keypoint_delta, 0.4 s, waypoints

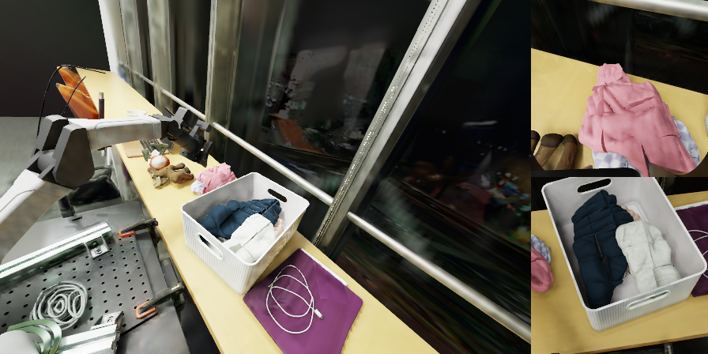R -205 402 724, 35 63 69, 89 0 -45, 61. Camera 566, 11 49 87, 98 -21 0

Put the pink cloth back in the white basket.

R527610548498467523509466524
